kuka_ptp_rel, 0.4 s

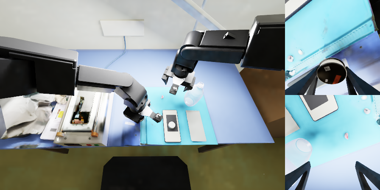R joints -72 24 99 -83 22 72 -7, 550 -131 105, 0 0 -100, 43 90 0, 83. L joints 64 -19 -109 90 43 -37 -55, 426 39 53, -4 -4 -100, -85 53 1, 49. Torso joints 62. Base. Camera 221 25 587, 50 -1 -86, -1 -100 0

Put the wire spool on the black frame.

R: GRIP(84.0)
L: PTP_REL {A1 0.30, A2 -0.85, A3 0.00, A4 -5.09, A5 -3.78, A6 -3.89, A7 6.56}
L: GRIP(38.2)
